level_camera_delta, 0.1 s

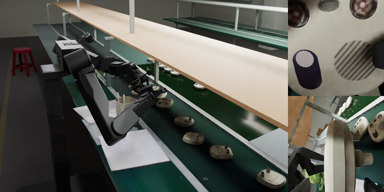R 41 597 1703, 15 6 99, 42 90 -12, 58. L 8 610 1749, 54 82 -18, -32 0 -95, 94. Camera 804, 0 34 94, 100 0 0

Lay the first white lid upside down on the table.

R501500501500501499457 L498502500499499500490
